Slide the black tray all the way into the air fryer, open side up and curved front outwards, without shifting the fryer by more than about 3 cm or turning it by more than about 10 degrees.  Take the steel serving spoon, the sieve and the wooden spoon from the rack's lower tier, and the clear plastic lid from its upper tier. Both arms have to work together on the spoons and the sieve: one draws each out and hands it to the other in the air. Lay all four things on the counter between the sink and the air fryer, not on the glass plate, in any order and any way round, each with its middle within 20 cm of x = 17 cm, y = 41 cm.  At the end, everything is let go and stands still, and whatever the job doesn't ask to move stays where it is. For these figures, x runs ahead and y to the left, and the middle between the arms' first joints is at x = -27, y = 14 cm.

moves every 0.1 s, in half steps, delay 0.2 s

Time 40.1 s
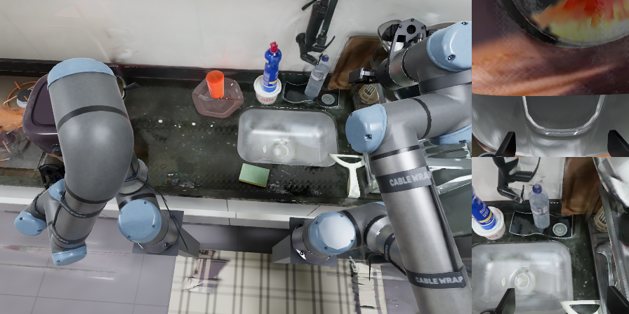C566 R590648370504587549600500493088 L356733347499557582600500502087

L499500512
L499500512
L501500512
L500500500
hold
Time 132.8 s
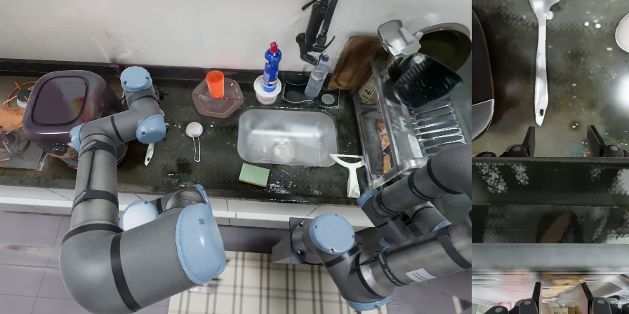C566 R646740337500559581400500500039 L422715366484599501599516494053

R498500500500500500461
hold
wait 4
R501470462
R501442424
R504414387492502497490
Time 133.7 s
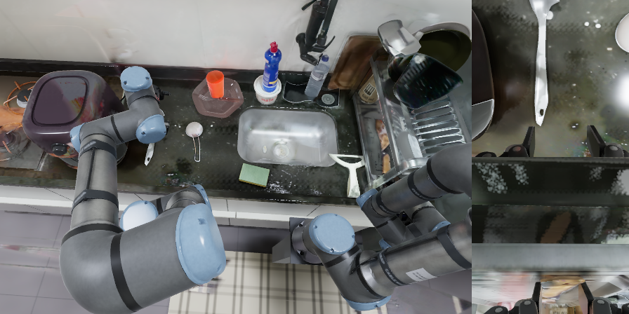C566 R646740337500559581400500500039 L422715366484599501599516494053

R504396365483502493490
R506388355469506488490
R502412388473504488490
R504412385465506484490
R506412383459508481490
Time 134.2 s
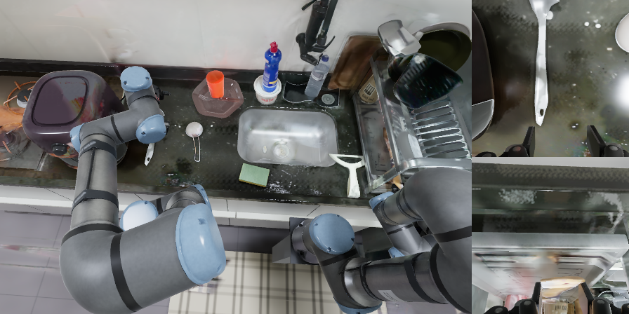C566 R647727319503566575400503502039 L422715366484599501599516494053

R509404373450510479490
R512394363444510476490
R512390357442510476490
R508412389455508481490
R508410387455508481490
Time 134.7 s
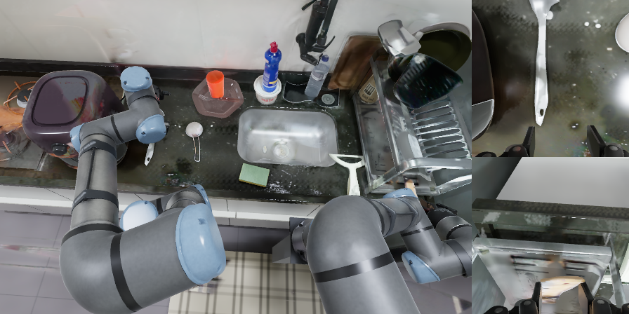C566 R649714301514581557401514504039 L422715366484599501599516494053

R508408383452510479490
R511400373448510478490
R509418399459508481490
R507440429471504486490
R503464460483502491490
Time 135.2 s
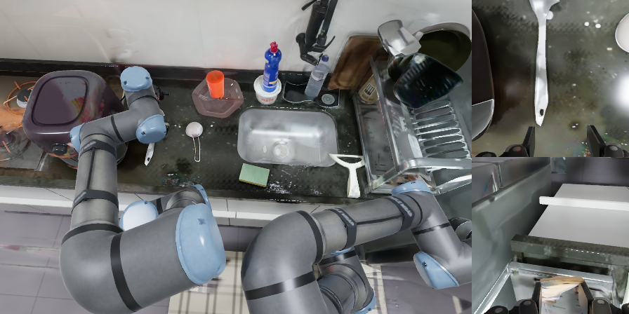C566 R650702285524590536403524504039 L422715366484599501599516494053

R503480480492502495490
R501488492
R502492496
R502494500
hold
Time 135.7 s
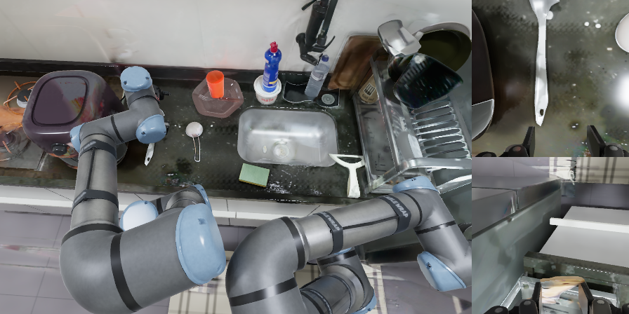C566 R650696278528592526404529503039 L422715366484599501599516494053

hold
hold
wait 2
R506454494486500497490
R513406487470502494490
R507364483453500493490
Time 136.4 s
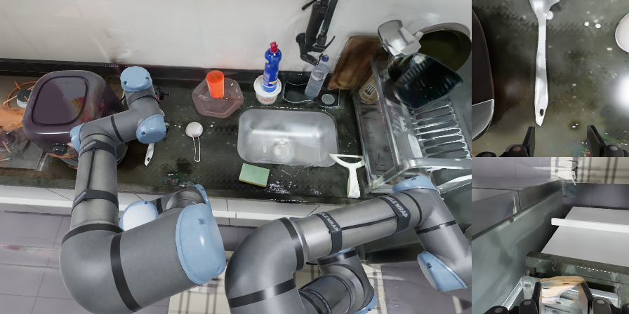C566 R651695278529592526404529503039 L422715366484599501599516494053

R499334482441498492490
R479326487437492494490
R461326491436486497490
R441334494436478499490
R430342499438474500490
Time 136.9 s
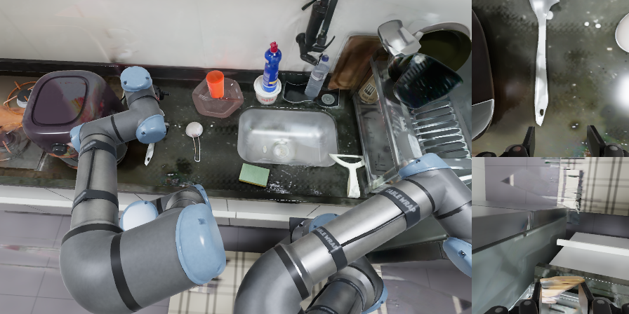C566 R651677277531595505405531495039 L422715366484599501599516494053

R420348500438470502490
R416350502438468504490
R416352502438466504490
R416354502438466506490
R416354502438466506490
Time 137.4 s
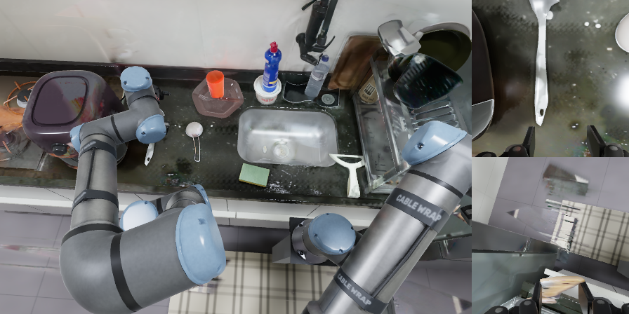C566 R640653278530593478407524474039 L422715366484599501599516494053

R416354502438466504490
R438388500452474503490
R460422499468484500490
R480454497482490499490
R490476499490496499490
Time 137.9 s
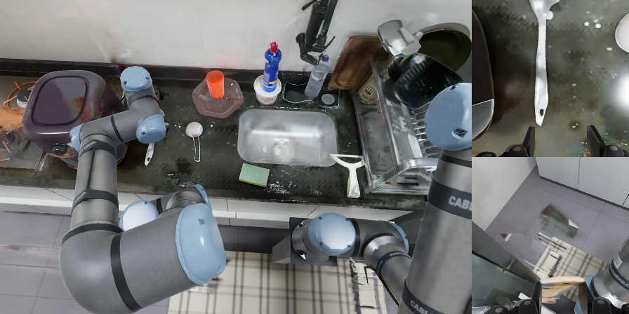C566 R627633279532584456412509453039 L422715366484599501599516494053

R496488498
R498494498
hold
hold
hold
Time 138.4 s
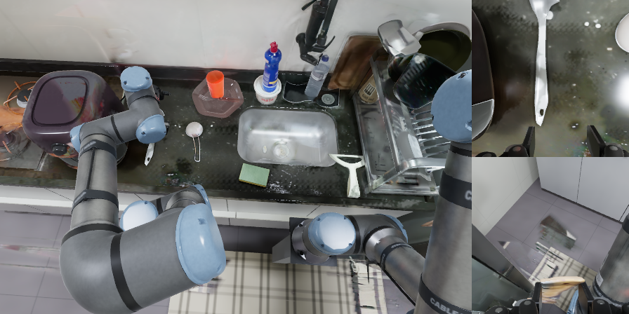C566 R625628279534581452414506450039 L422715366484599501599516494053

hold
hold
R491508517504500504490
R462524561513498511490
R412546621524496522490
R348564681535494536490
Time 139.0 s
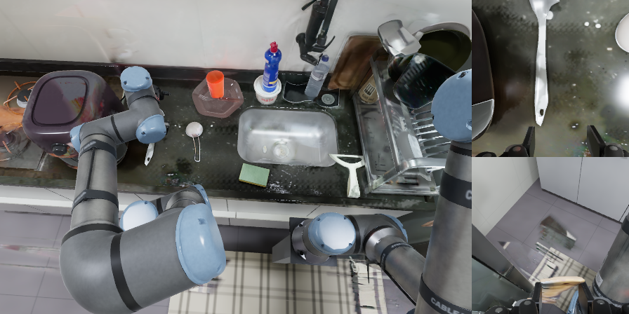C566 R624629280533582453414506450039 L422715366484599501599516494053

R361554658528494532490
R304556678531492544490
R345540627521494535490
R287538637521490547490
R238532629518488557490
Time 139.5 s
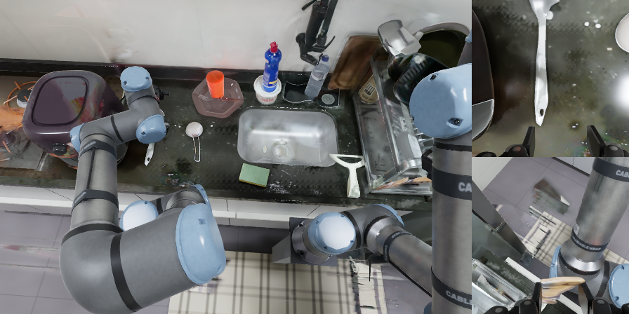C566 R606636301521592466414501448039 L422715366484599501599516494053

R279524600513490547490
R253514580508486552490
R265504551504486550490
R300500530501486542490
R355498516498490530490
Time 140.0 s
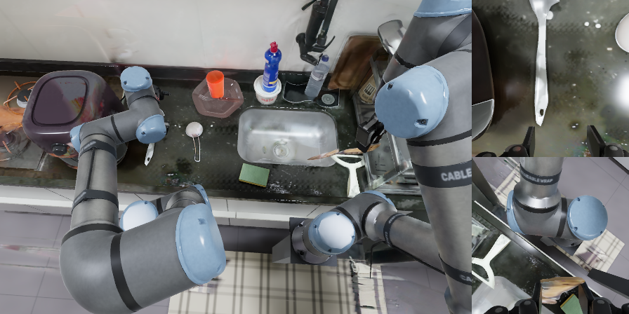C566 R573641319499597475419485443039 L422715366484599501599516494053

R410498506497494518490
R452498501499496510490
R478500500
R490500499
R496500498
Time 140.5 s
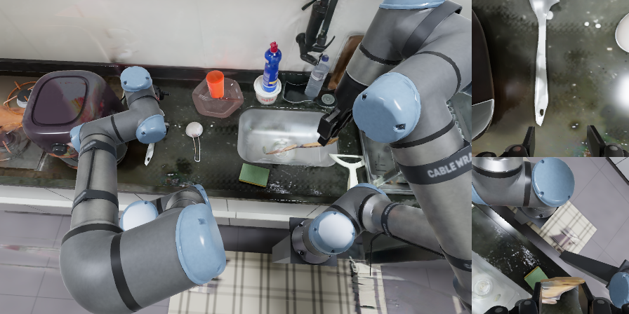C566 R553640322485596475425473440039 L422715366484599501599516494053

hold
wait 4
L506498502500498498500
L525492508498496494500
L553484516497494486500
L590472526494490478500
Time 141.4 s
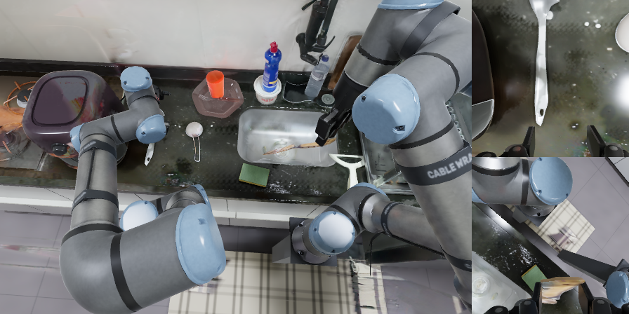C566 R552640322485596475426472439039 L423715366484599501599516494053

L629460531490484469500
L667444532485478463500
L702428526477474458500
L733412512469468454500
L760394494459464455500
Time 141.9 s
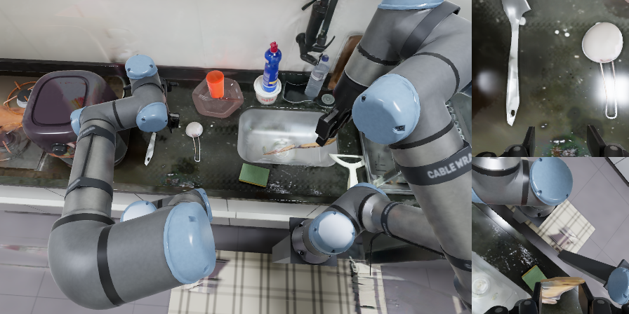C566 R552640322485596475426472439039 L440710370499600496600501501053

L706414487466470466500
L716402471458468469500
L727388452450466473500
L681408457458472479500
L702392438449468482500
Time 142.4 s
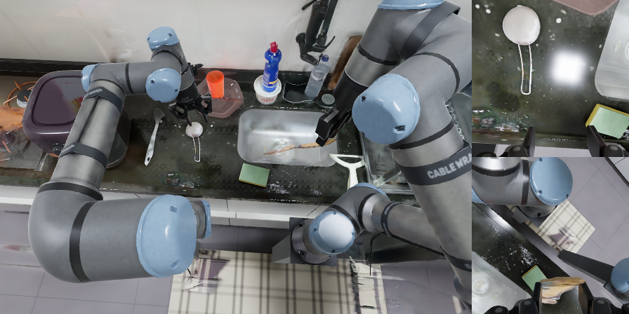C566 R552640322485596475426472439039 L471697369519596480597484518053

L713378419441466486500
L670400432451472491500
L682386413444470496500
L685378401438470502500
L694366384432468507500
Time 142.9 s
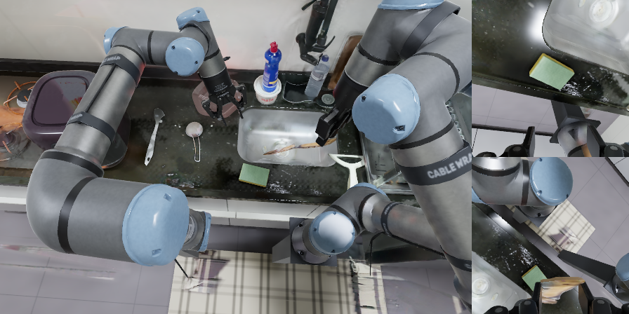C566 R552640322485596475426472439039 L503680359533585458590484539053

L652392405446476508500
L643392402445478512500
L630398405449480514500
L622402405451480516500
L606412414455482515500
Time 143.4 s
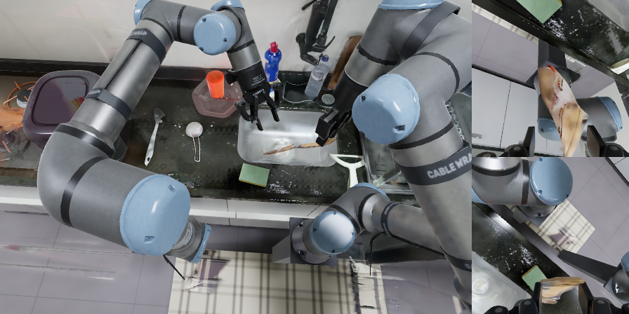C566 R552640322485596475426472439039 L527663344537570440584502554053

L581432432467486512500
L553456454476492508500
L532474474486496505500
L517486487492498503500
L510492493
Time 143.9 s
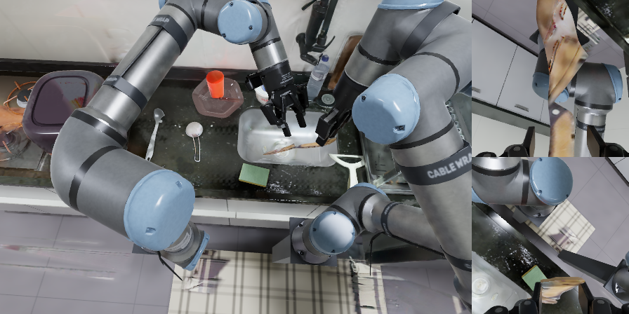C566 R552640322485596475426472439039 L540653334538561430580517558053

L506496498
L504498498
hold
hold
hold
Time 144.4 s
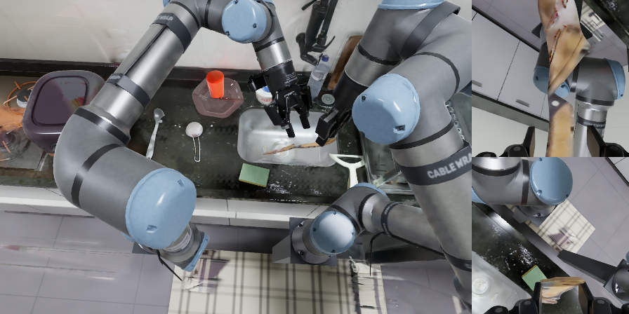C566 R552640322485596475426472439039 L541651333538560429579519558053

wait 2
L509514485
L529540452
L538554435500498500500
L534546441
L523534456
L512520473
L505510486
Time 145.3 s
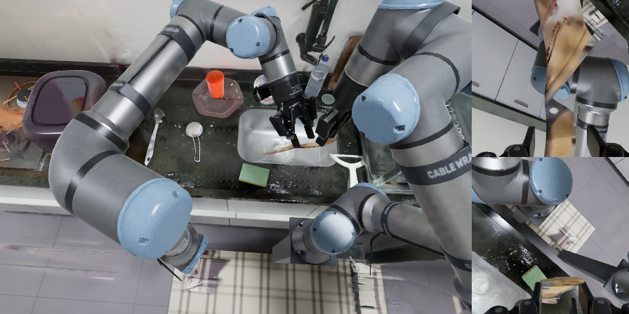C566 R552640322485596475426472439039 L546657326538560429579519559053

L502504494
hold
hold
hold
hold
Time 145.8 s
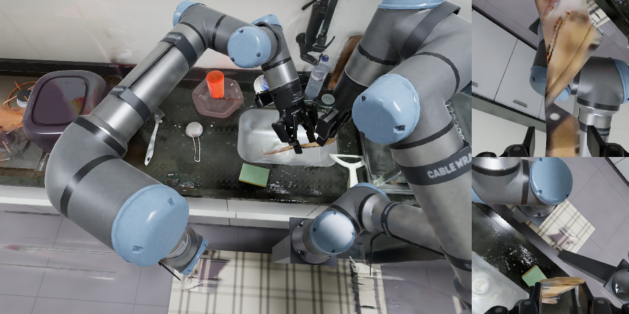C566 R552640322485596475426472439039 L546658324538560429579519559053

hold
L500500500500500500460
L500500500500500500460
L500500500500500500460
hold
L500500500500500500460
L500500500500500500464
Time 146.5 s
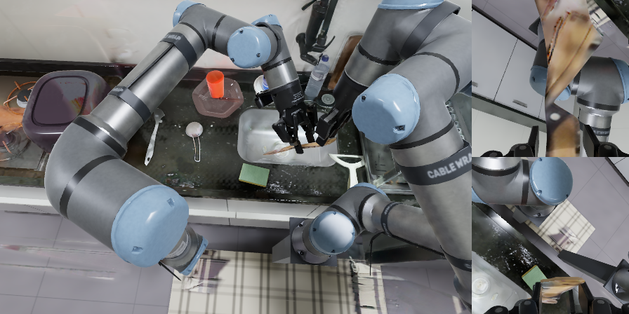C566 R552640322485596475426472439039 L546658324538560429579519559035

L500500500500500500464
L500500500500500500464
hold
hold
R500500500500500500521
R500500500500500500521
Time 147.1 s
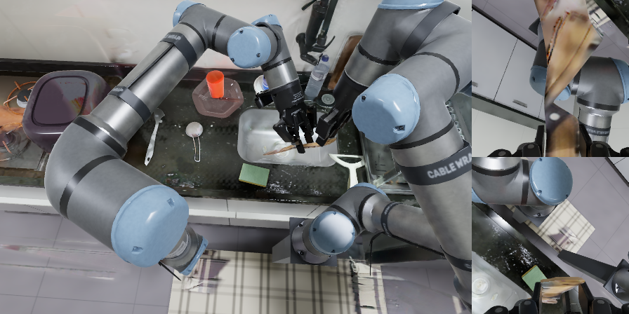C566 R552640322485596475426472439039 L546658324538560429579519559035

R500500500500500500521
R500500500500500500521
R498500500500500500518
hold
hold
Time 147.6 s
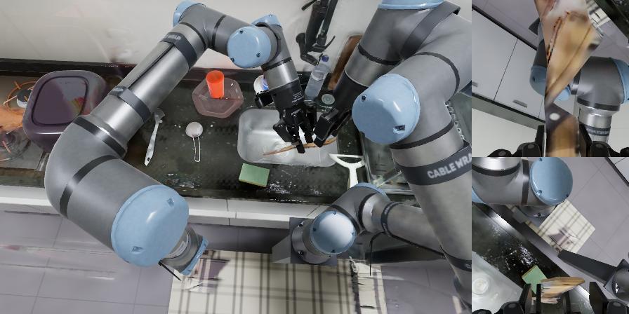C566 R552640322485596475426472439060 L546658324538560429579519559035

hold
R508478501
R528432500
R550388496
R556378494
R546402493
R532436494
